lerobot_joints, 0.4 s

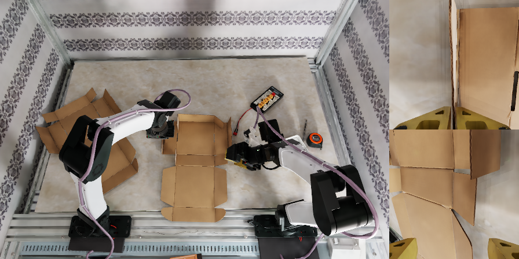R joints 13 75 30 -21 -40 30, 216 -140 64, 15 69 -70, -8 -70 -71, 49. L joints -31 108 71 -41 -9 -31, 334 116 47, 27 3 -96, -2 -100 -4, 1. Camera -179 -23 966, 50 1 -87, 0 -100 -2
{"right_j1.pos": 12.9, "right_j2.pos": 75.5, "right_j3.pos": 30.2, "right_j4.pos": -20.8, "right_j5.pos": -39.9, "right_j6.pos": 30.5, "right_grip.pos": 53, "left_j1.pos": -30.6, "left_j2.pos": 107.8, "left_j3.pos": 71.4, "left_j4.pos": -41.5, "left_j5.pos": -8.8, "left_j6.pos": -30.9, "left_grip.pos": 1}

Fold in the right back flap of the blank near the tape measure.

{"right_j1.pos": 14.0, "right_j2.pos": 83.5, "right_j3.pos": 25.8, "right_j4.pos": -6.6, "right_j5.pos": -38.9, "right_j6.pos": 32.7, "right_grip.pos": 54, "left_j1.pos": -30.3, "left_j2.pos": 108.0, "left_j3.pos": 71.2, "left_j4.pos": -42.3, "left_j5.pos": -9.6, "left_j6.pos": -30.9, "left_grip.pos": 0}
